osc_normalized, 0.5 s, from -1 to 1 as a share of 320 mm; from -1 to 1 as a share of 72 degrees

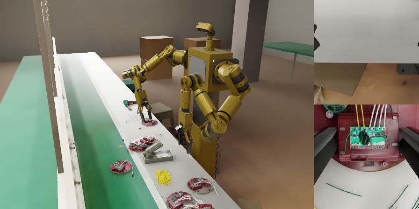R 341 -184 21, -15 32 -93, 90 43 0, 61. L 349 485 114, -1 2 -100, -1 -100 -2, 91. Camera 946 1673 856, -33 -88 -34, -94 35 0

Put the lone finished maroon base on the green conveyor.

[0.003, -0.003, 0.005, 0.000, 0.000, 0.000, 0.63, 0.000, 0.000, 0.000, 0.000, 0.000, 0.000, -1.00]
